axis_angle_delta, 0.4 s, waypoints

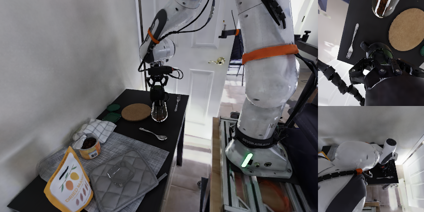R 474 -343 93, 0 0 -100, 91 41 0, 41. Camera 182 498 547, 27 -80 -54, -95 -30 -3

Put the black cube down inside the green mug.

position: 0.5 -0.3 -0.7; rotation: 0.52 -0.74 0.44 0.1; gripper: 5.5
